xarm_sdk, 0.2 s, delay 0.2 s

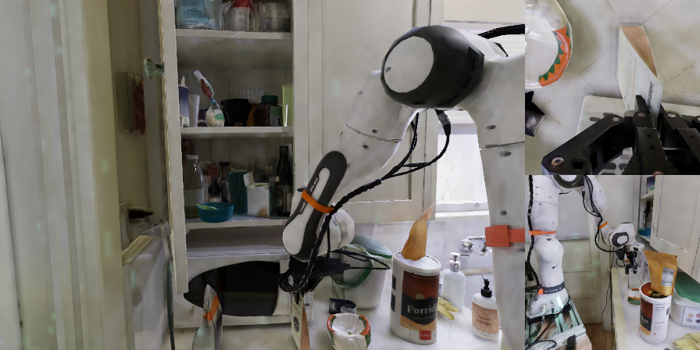R 523 -38 144, 19 -7 -98, 36 93 0, 8. Camera -64 460 576, 84 -54 -8, -54 -84 -1
arm.set_servo_cartesian([523.2, -37.6, 144.1, 179.7, 11.8, 158.8])
arm.set_gripper_position(79)

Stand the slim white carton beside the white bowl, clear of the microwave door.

arm.set_servo_cartesian([520.3, -68.5, 149.3, 179.8, 11.8, 159.5])
arm.set_gripper_position(0)
